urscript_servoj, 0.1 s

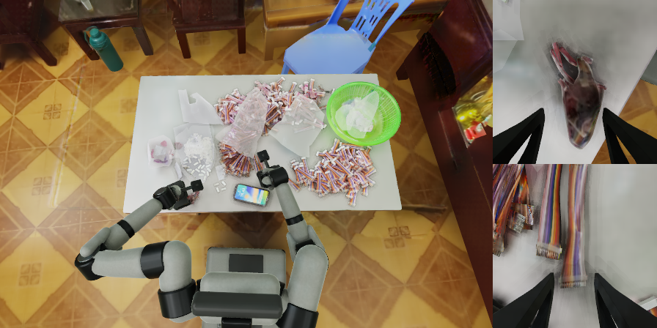R joints -3 11 -20 -109 13 85 2, 464 -86 18, 31 13 -94, 39 -92 0, 39. L joints -17 74 -42 -125 5 49 -43, 349 263 26, 5 -13 -99, -92 -39 1, 58. Camera 67 -21 1280, 33 2 -94, 3 -100 -1
servoj([-0.0546, 0.1932, -0.3484, -1.9101, 0.2293, 1.4840, 0.0394]) # right
rq_move(145) # right
servoj([-0.3006, 1.2852, -0.7300, -2.1828, 0.0941, 0.8627, -0.7497]) # left
rq_move(90) # left

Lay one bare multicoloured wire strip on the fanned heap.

servoj([-0.0517, 0.1948, -0.3525, -1.8946, 0.2277, 1.4535, 0.0348]) # right
rq_move(142) # right
servoj([-0.2906, 1.2738, -0.7313, -2.1705, 0.0810, 0.8575, -0.7424]) # left
